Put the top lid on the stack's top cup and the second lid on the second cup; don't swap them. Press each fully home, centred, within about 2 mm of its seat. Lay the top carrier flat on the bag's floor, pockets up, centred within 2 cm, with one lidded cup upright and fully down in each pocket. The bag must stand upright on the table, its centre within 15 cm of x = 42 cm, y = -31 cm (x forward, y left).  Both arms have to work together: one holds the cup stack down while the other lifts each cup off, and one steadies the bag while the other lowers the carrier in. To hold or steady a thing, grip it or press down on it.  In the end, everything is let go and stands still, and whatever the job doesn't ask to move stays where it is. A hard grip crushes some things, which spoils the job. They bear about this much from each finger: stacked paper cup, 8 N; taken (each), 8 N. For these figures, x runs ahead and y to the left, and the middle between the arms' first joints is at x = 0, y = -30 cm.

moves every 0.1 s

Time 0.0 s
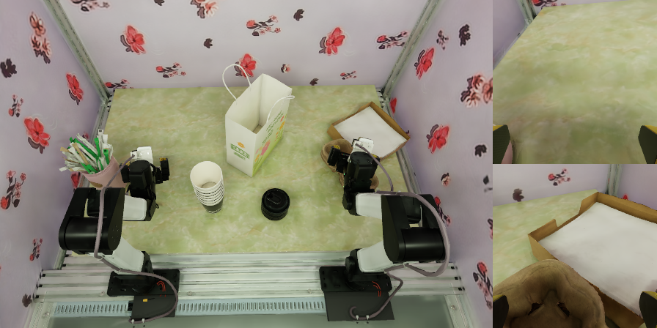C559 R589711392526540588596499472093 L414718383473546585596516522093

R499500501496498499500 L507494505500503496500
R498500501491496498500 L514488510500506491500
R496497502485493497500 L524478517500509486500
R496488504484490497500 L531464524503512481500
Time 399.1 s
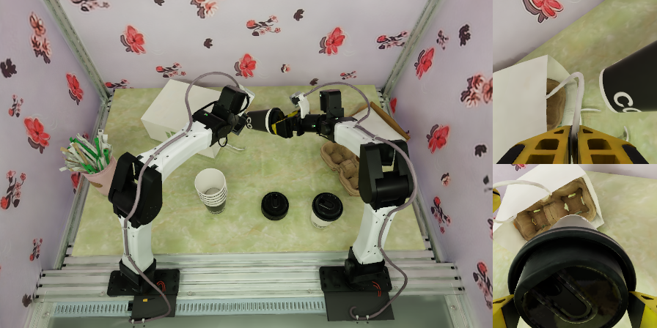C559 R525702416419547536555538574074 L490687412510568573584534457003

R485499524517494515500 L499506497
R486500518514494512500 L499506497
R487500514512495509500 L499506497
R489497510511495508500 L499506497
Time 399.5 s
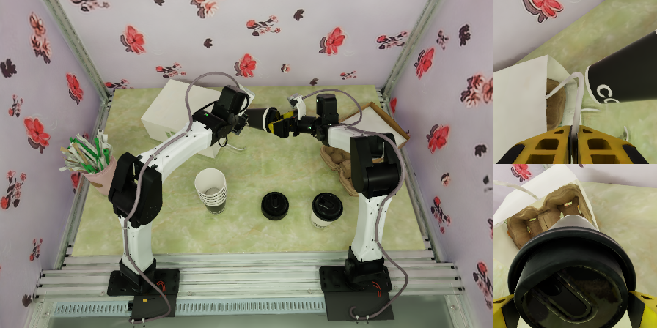C559 R523708422415537538551540576074 L490687412510568573584534457003

R488494508511495506500 L499506497
R487492505510494505500 L499506497
R487491504509494505500 L499506497
R488491505509495504500 L499506497
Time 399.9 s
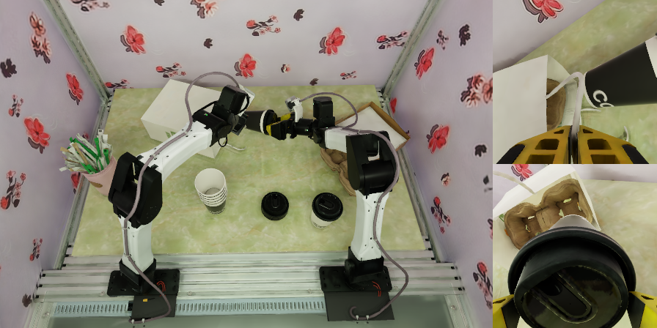C559 R521712422414536536550541576074 L490687412510568573584534457003

R489489506510495504500 L499506497
R489488507510495504500 L499506497
R489488508510495504500 L499506497
R490485508510496504500 L499506497
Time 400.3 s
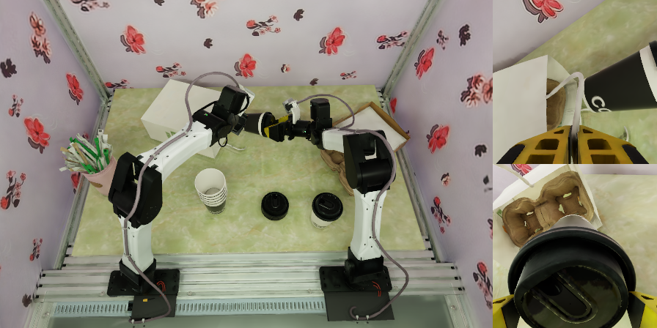C559 R519715422414537535549542576074 L490687412510568573584534457003

R492483507511496505500 L499506497
R493481507511496505500 L499506497
R494481507511496504500 L499506497
R494483506510496504500 L499506497
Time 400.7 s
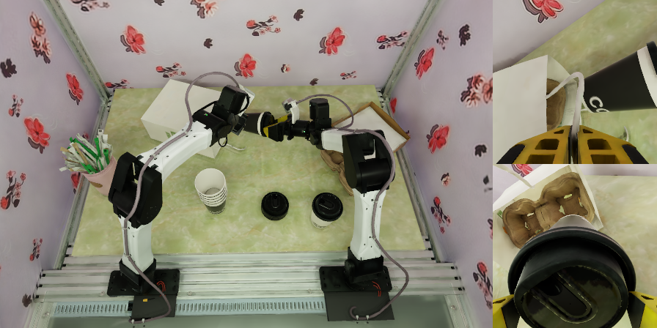C559 R518714423413536535548542577074 L490687412510568573584534457003

R494483506510496504500 L499506497
R495484506510496504500 L499506497
R496486505508497503500 L499506497
R497490503506498502500 L499506497
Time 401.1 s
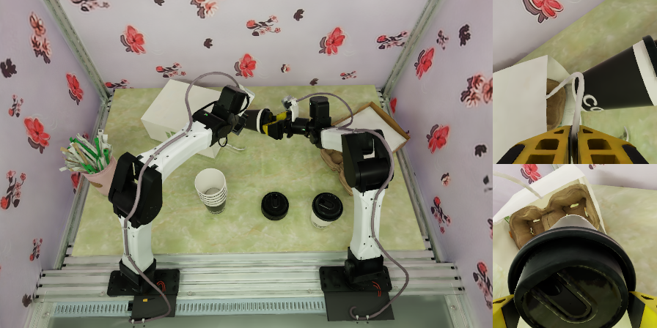C559 R517711424411531534545539581074 L490687412510568573584534457003

R499494502504499501500 L499506497
R500498501 L499506497
L499506497
L499506497
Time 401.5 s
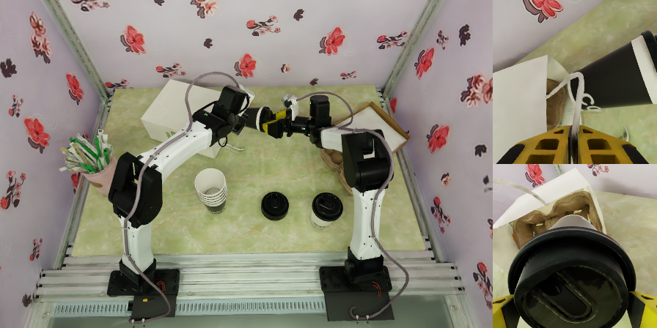C559 R517710424411529534544537582074 L490687412510568573584534457003

L499506497
L499506497
L499506497
R496499505497504502500 L499506497
R492497509494507505500 L499506497
R485499511492508506500 L499506497
R481502512492508506500 L499506497
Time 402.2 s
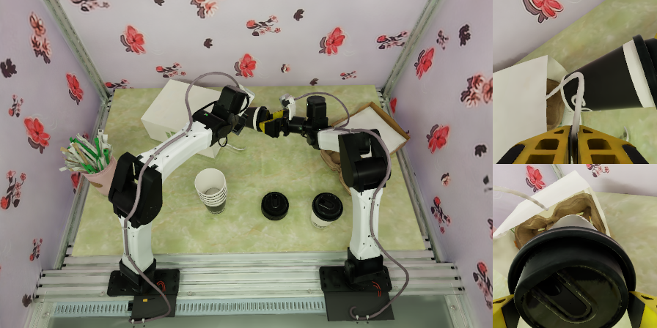C559 R513710425410527534543543579074 L490687412510568573584534457003

R480505511493507505500 L499506497
R480506511494507505500 L499506497
R483505512496506503500 L499506497
R484503513498506503500 L499506497
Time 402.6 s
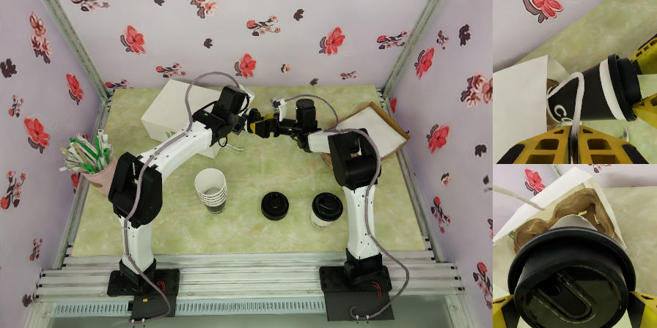C559 R506714426409526534542550575074 L490687412510568573584534457003

R486501514500505502500 L499506497
R487500513501505502500 L499506497
R488501513502505501500 L499506497
R488502513502505501500 L499506497
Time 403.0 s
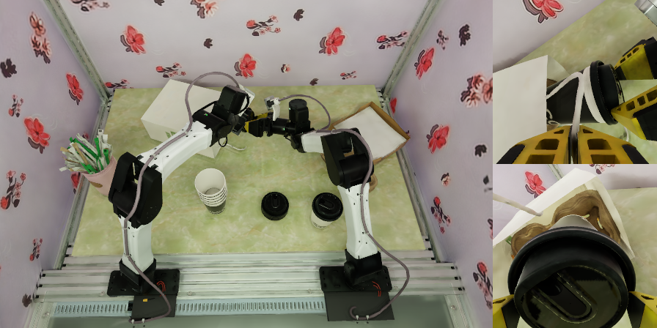C559 R501715428409524534541551575074 L490687412510568573584534457003

R489503513502505501500 L499506497
R490503512502505501500 L499506497
R492505512501505501500 L499506497
R492505511501505501500 L499506497
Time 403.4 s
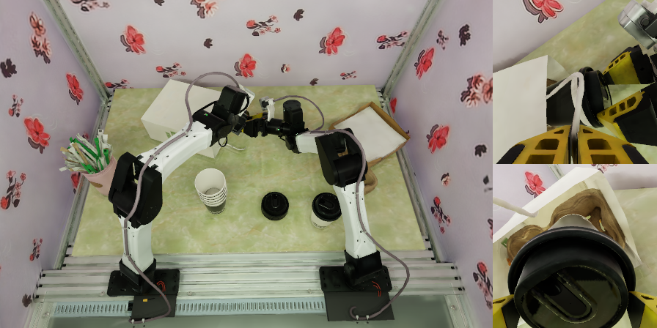C559 R497717429409523534541551576074 L490687412510568573584534457003

R492504512500505501500 L499506497
R492504511500505500500 L499506497
R491503511500505500500 L499506497
R491503510500505500500 L499506497
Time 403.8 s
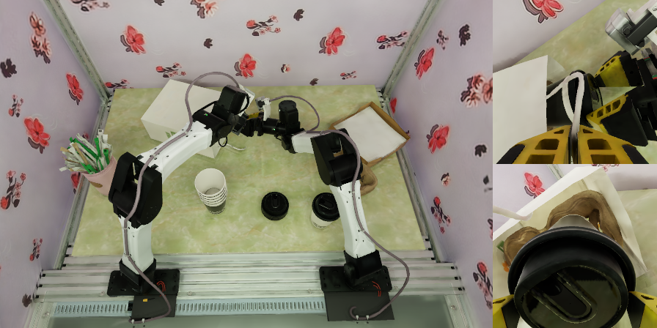C559 R493718430408522534540551576074 L490687412510568573584534457003

R491504510500505499500 L498506497
R491504511500505499500 L498506497497500501497
R492503512499505499500 L499506497
R492505511499505499500 L499506497
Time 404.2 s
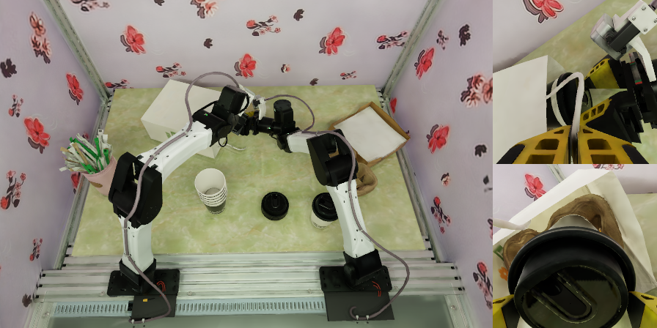C559 R489717432408520534540550577074 L490687412510568573584533457003

R492507510498505499500 L499506497
R492509509497505499500 L499506497497500502497
R495509508496504499500 L499506497
R496508508496504498500 L499506497497500502497
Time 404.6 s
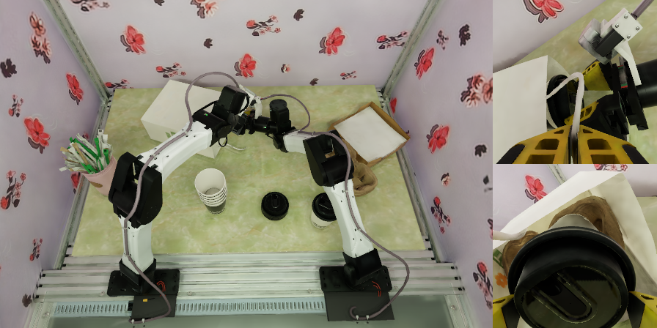C559 R486717433408519535540549577074 L490687412510568573584533457003

R496508508497504498500 L499506497498500502497
R496509508497504498500 L499506497497500502497
R495508507497504498500 L499506496497500502497
R495508507497504498500 L499506496497500502497
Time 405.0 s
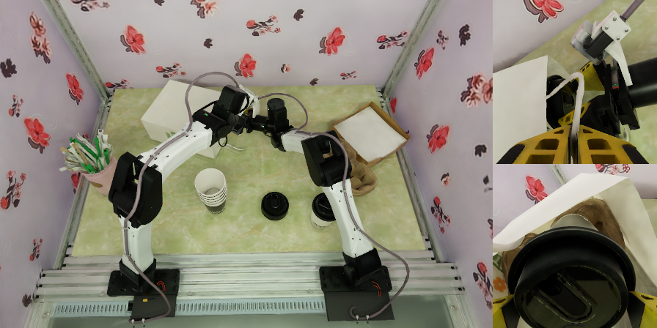C559 R484717434408519534539549578074 L490687412510568573584533457003

R497508506497504498500 L499506497497500502497
R500509505497504498500 L499506497498501502497
R502509505496505498500 L499506496497501502497
R502509505496505498500 L499506496497501502497
R502509505496504498500 L499506496497501502497
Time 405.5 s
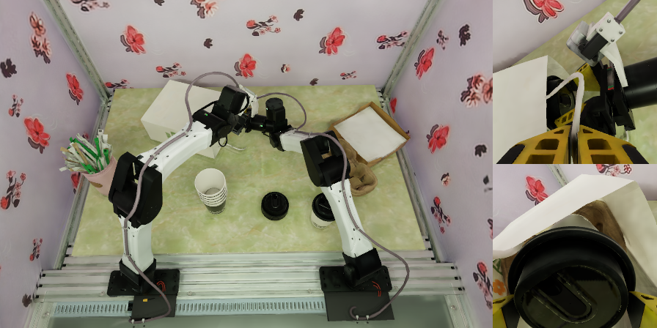C559 R483717435408519534539549578074 L490687412510568573584533457003

R502509504496504498500 L499506496497501502497
R502508504497504498500 L499506496497501502497
R502507503497503499500 L499506496497501502497
R502506502498502499500 L499506496498501502497
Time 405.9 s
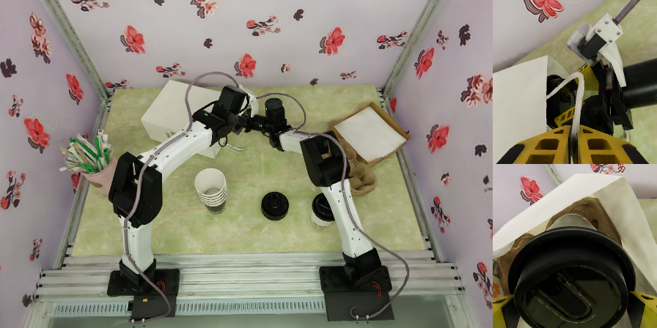C559 R483718435409520536542550576074 L490687412510568573584533457003

R502505501 L499506496498501502497
R501505501 L499506496497501502497
R501504500 L499506496497501502497
R501504500 L499506496498501502497
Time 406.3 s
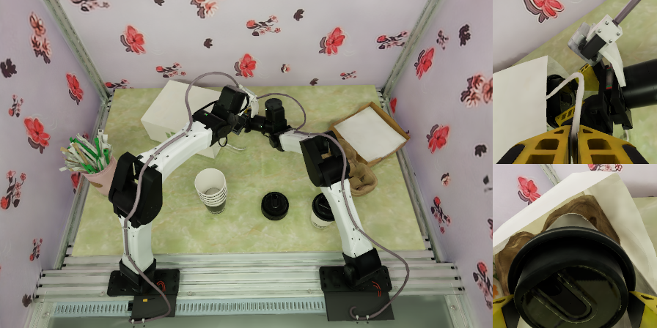C559 R483719436409521537542550576074 L490687412510568573584533457003

R501503500 L499505497
R501502500 L499505497
R501502500 L499506497
L499505497
L500504497
L499504498
L499504498
L499504498
L500504498
L499504498
L499504498
L499504498
L499504498
R500501500 L499504498
R500502500 L499504498
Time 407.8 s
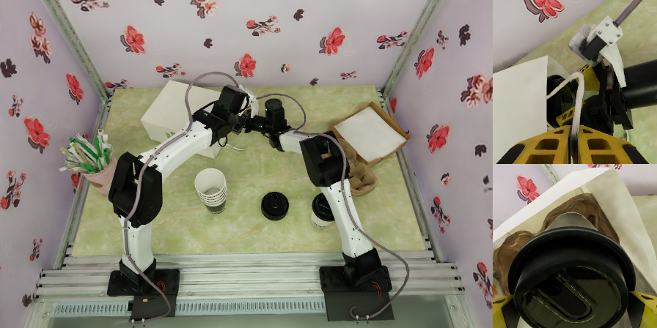C559 R483719436409521537542550575074 L490688412510568573584533457003

R499503501 L500504498
R499504501 L500504498
R499502501500500500514 L499504498
R499499501500500500510 L499504498
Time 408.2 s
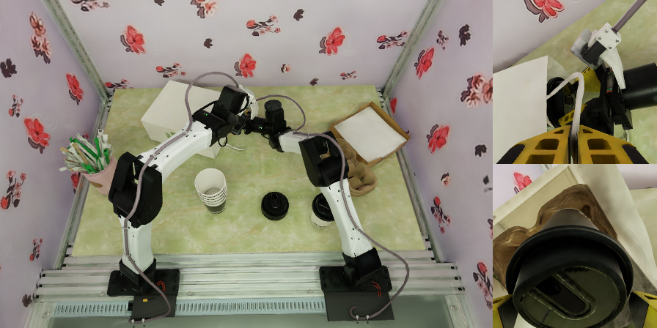C559 R483723436410523536543552574082 L490688412510568573584533457003

R499495501501500501506 L499504498
R499489502503500502500 L499504498
R499487502504500502500 L499504498
R499487502504500502500 L499504498
R499487502504500502500 L499504498
R503486500504500502500 L499504498
R507486499504500502500 L500504498
R517485495504500502500 L499504498
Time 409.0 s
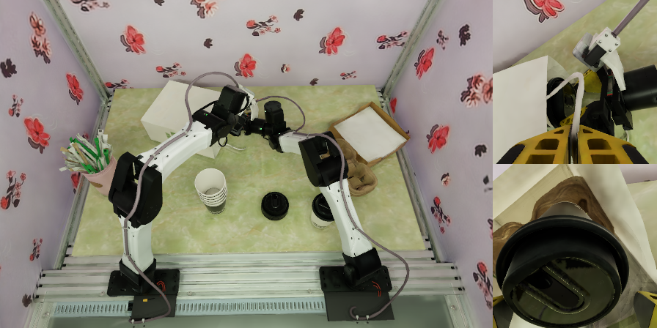C559 R483724435410524536543552573085 L490688412510568573584533458003

R524484489504500501500 L499504498
R536481485503500501500 L499504498
R543473483504499502500 L499504498
R533473486505498502500 L499504498
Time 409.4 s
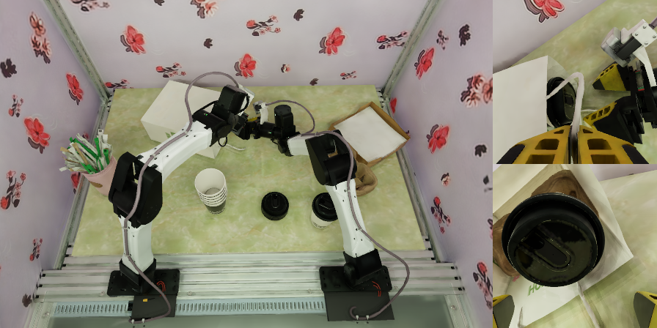C559 R494725432411526538546554570085 L490688412510568573584533458003

R531470482505497501500 L499504498
R529468477505496499500 L500504498
R528467474505496498500 L500504498
R528465471504496496500 L499504498
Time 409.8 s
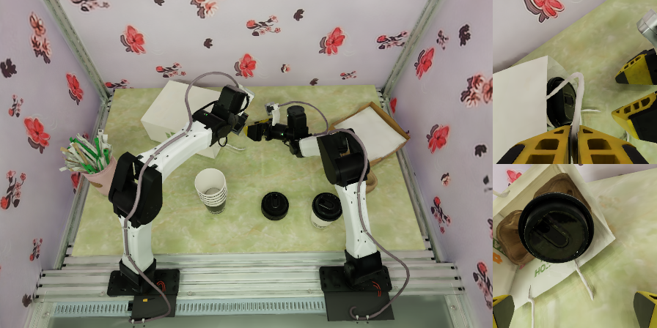C559 R503722428412527539548554569085 L490688412510568573584533458003

R531469467501497492500 L499504498
R531476462497497490500 L499504498
R529480458495497488500 L499504498
R528484454493498486500 L499504498
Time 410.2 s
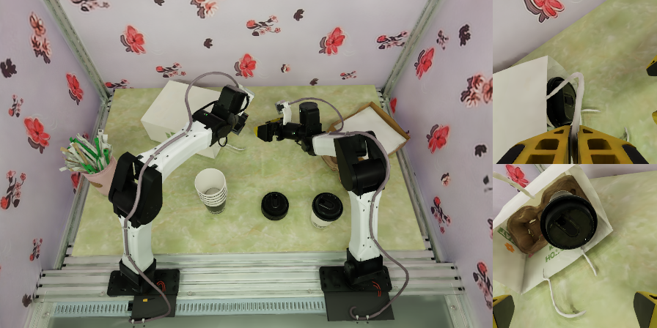C559 R512714420415536539553551568085 L490688412510568573584533458003

R525491454491498485500 L499504498
R526494453490499484500 L499504498498500501529
R529497452490500482500 L499504498498500501529
R529500453490500482500 L500500499500500500521
